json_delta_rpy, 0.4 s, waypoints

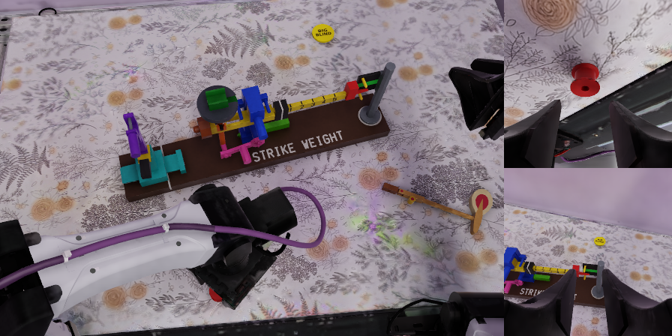R 269 -259 363, 95 31 -2, 31 -95 0, 28. L 100 70 49, -1 0 -100, -70 -72 0, 47. Camera -47 19 813, 42 -2 -91, -7 -100 -1

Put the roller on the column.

{"right": {"position": {"x": 0.3, "y": -0.6, "z": -0.9}, "rotation": {"roll": 0.0, "pitch": 0.1, "yaw": -0.1}}, "left": {"position": {"x": -0.1, "y": -0.1, "z": -15.3}, "grip": 0.56}}
